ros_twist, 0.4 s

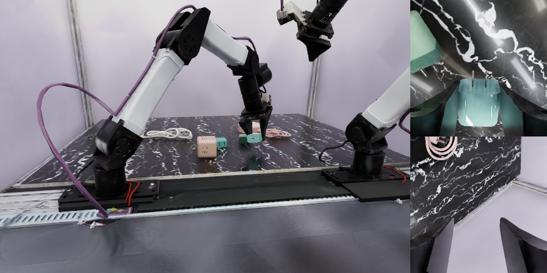R 241 -255 317, 69 16 -71, 72 -19 66, 52. L 254 -111 45, 10 -33 -94, -59 -78 21, 42. Camera -484 163 282, 95 -12 -30, -13 -99 0

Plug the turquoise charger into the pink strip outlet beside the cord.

right_twist: {linear: {x: -0.086, y: 0.109, z: -0.056}, angular: {x: -0.33, y: -0.10, z: 0.26}}
right_gripper: {position: 0.052}
left_twist: {linear: {x: -0.033, y: 0.040, z: 0.058}, angular: {x: -0.11, y: 0.35, z: 0.31}}
left_gripper: {position: 0.000}
